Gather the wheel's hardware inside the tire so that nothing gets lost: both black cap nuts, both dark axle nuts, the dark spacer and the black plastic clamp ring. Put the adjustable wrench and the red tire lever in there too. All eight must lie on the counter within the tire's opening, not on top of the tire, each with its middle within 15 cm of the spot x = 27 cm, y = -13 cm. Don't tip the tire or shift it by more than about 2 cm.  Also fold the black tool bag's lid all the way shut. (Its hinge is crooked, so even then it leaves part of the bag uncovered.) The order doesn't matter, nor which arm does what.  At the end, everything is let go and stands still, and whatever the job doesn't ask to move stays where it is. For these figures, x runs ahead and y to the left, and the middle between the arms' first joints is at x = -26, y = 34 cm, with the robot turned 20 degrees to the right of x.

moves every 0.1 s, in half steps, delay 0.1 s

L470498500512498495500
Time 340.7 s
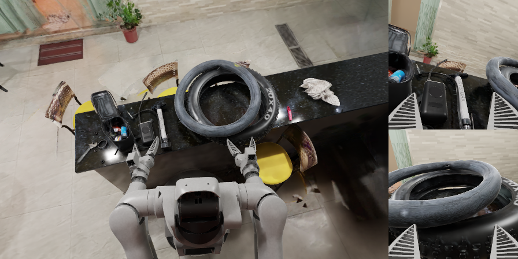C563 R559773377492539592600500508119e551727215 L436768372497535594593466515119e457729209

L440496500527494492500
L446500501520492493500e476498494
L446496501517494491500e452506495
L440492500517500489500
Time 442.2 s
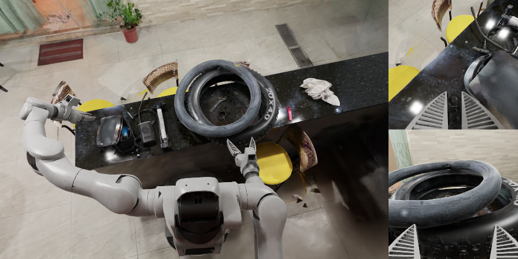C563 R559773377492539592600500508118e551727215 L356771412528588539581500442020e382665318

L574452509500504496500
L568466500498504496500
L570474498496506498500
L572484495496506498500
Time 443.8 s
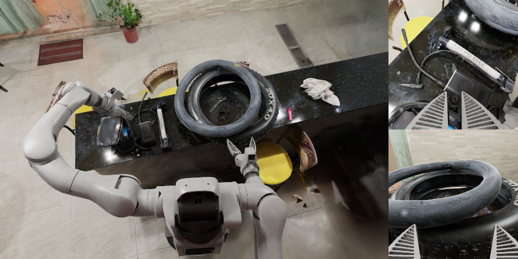C563 R559773377492539592600500508118e551727215 L415766407536592519572486432020e386652315

L571486513
L569486516500504500500
L567482520e516496525
L567482522500506500500e518498527
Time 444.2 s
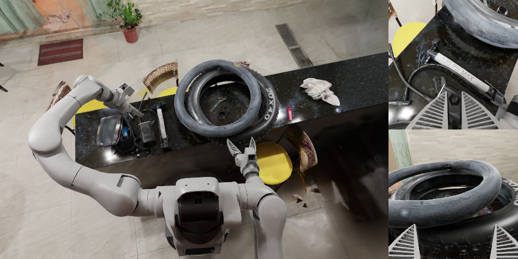C563 R559773377492539592600500508118e551727215 L429761412536591519570486430020e391649320

L565490518500506500500
L563486524
L562482530502502500500
L562484532504504500500
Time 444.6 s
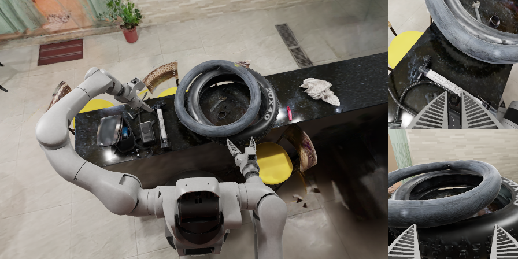C563 R559773377492539592600500508118e551727215 L442757416537591518568487428020e396648326

L564486530
L564484530504504500500
L566488530504504500500e524506530
L568490530504504498500e524510532
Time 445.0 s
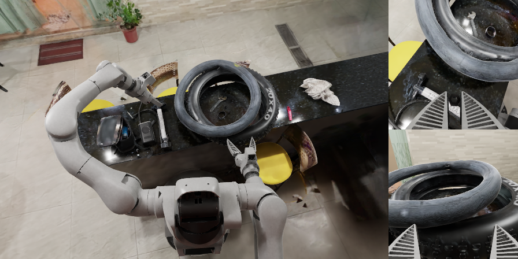C563 R559773377492539592600500508118e551727215 L455753423538590521566490426020e402646331

L565500524502504498500
L566500526
L572496529504504498500
L572498527504504498500e530512530
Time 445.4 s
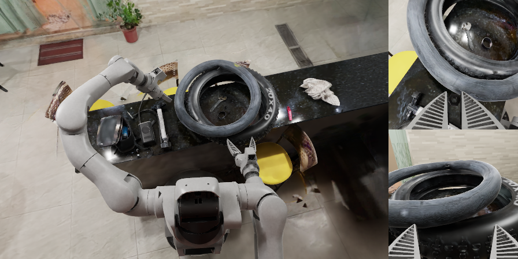C563 R559773377492539592600500508118e551727215 L468753428539590522565490424020e408647337

L573500525504504496500
L569512520502502496500
L571510523502502498500
L577510523504504498500
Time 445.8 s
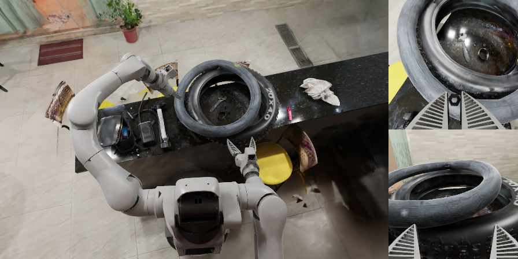C563 R559773377492539592600500508118e551727215 L481753433541588523563491423020e414650343

L577512521504504496500
L575514521504504496500e530526528
L575518521504502496500e530530528
L569532516502502498500
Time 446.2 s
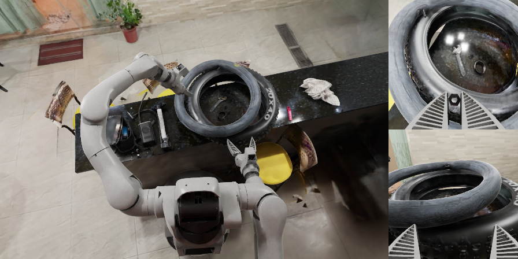C563 R559773377492539592600500508118e551727215 L496755438543587526561493421020e421653348

L571530515502502496500
L575526517504502496500
L571532517504502496500
L571534515
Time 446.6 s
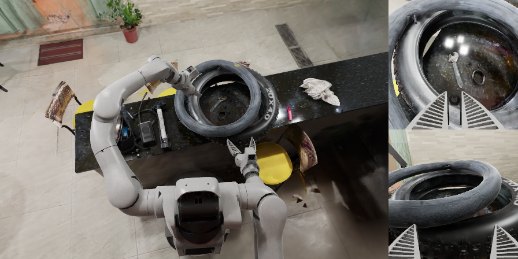C563 R559773377492539592600500508118e551727215 L507760440544586527560494420020e428657352

L571536515504500496500
L571538515506500494500e529546522
L567542512504500494500e529550520
L559550512502498496500
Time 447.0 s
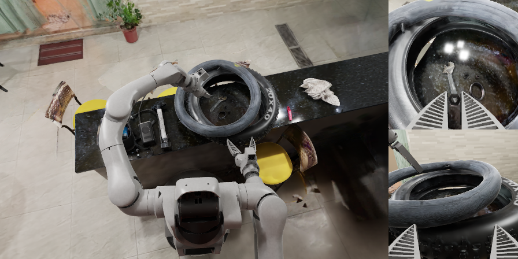C563 R559773377492539592600500508118e551727215 L520766444546583530560495420020e435664356

L563550512504498496500
L565546512504500496500
L563548510504498496500
L561550510506498496500e535552510
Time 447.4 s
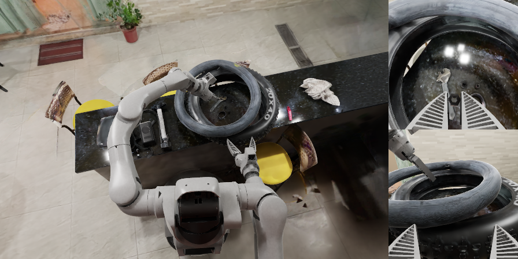C563 R559773377492539592600500508118e551727215 L533777447547582533561497421020e443673359

L562552508504498494500
L558558506504496494500
L558556506506496496500
L558554504506496496500
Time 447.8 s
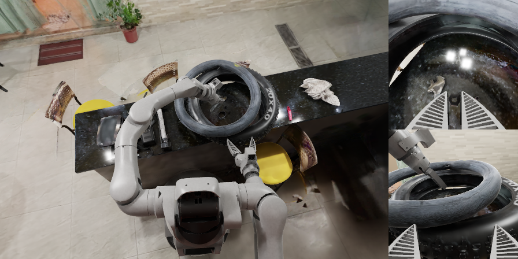C563 R559773377492539592600500508118e551727215 L542786449549579537563498422020e450682360

L556552502504496494500
L548550501504496494500
L540544501504496496500
L532534500
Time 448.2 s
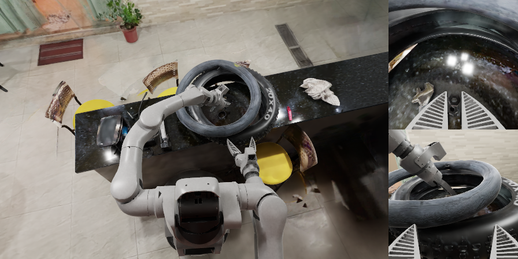C563 R559773377492539592600500508118e551727215 L553796450550576542565499424020e458690360

L524526500504498498500
L520520499e510526497
L516518499
L516518495500498498500
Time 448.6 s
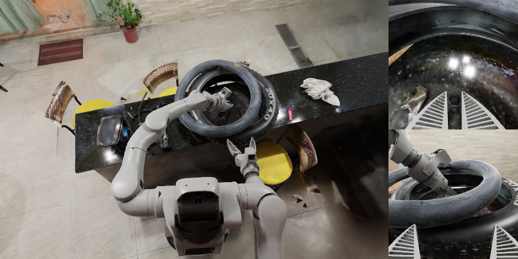C563 R559773377492539592600500508118e551727215 L557800450550575544566500425020e462695359

L514512497
L512508501
L512506503502498498500
L512506501
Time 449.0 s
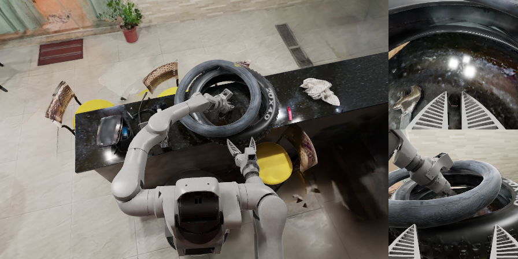C563 R559773377492539592600500508118e551727215 L559802450550574545566500425020e464697358

L508506501
L506504502502500498516
L504504502502500498516
L500504500500500498511
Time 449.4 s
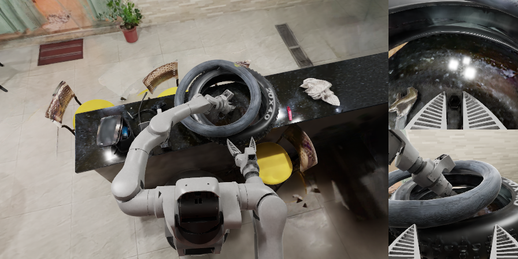C563 R559773377492539592600500508118e551727215 L560803449551573545567500425033e465698357

hold
hold
hold
hold
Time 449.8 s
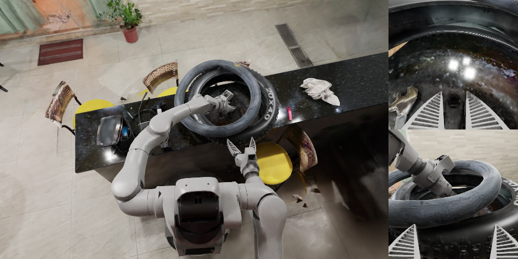C563 R559773377492539592600500508118e551727215 L560803450551573545567500425035e465698357

hold
hold
L508474503492486496500
L514448507485472489500
L516438505483470485500
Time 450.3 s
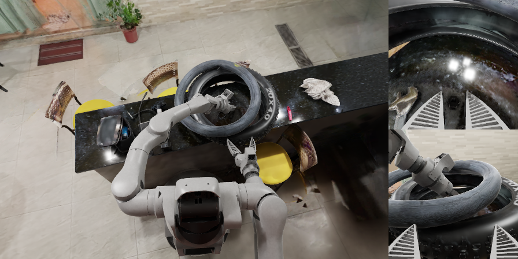C563 R559773377492539592600500508118e551727215 L561799450550574546573493432035e464697358

L508442504481470485500
L502448500479472483500
L498452500481472483500
L492458499479474481500
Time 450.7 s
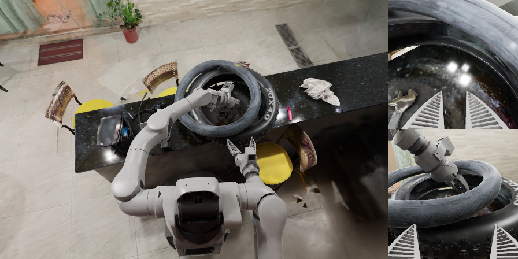C563 R559773377492539592600500508118e551727215 L563788451549574546583477448035e461695359

L490462497479474479500
L482464499479474477500e444532504
L478466497479476477500
L471476490480478475500
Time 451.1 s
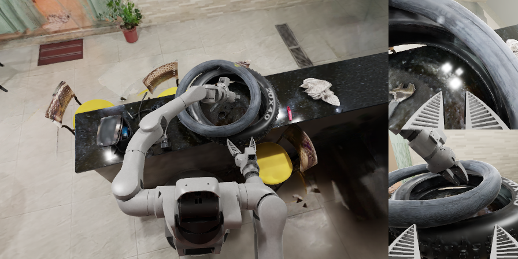C563 R559773377492539592600500508118e551727215 L561779450553572545585458468035e452699360

L469474488480478473500
L459476481482478471500
L453474475482480471500
L444476468484482471500
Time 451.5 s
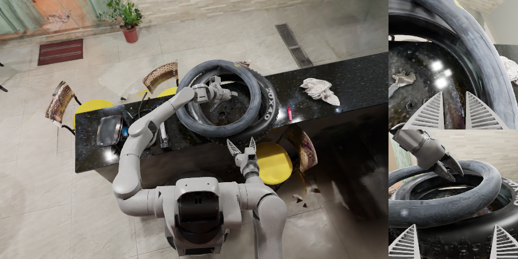C563 R559773377492539592600500508118e551727215 L555771446561566544576436489035e435710357

L440476466488482471500e409574452
L452490473491486481500e434556460
L452496469491490483500
L446478467493488482500
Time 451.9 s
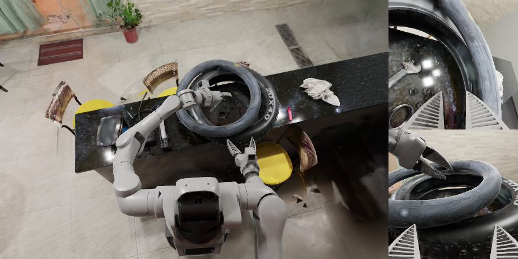C563 R559773377492539592600500508118e551727215 L546766440567558546565424500035e419721349

L436478466493486482500
L438482462493486484500
L436482464495486484500
L436482462495488486500
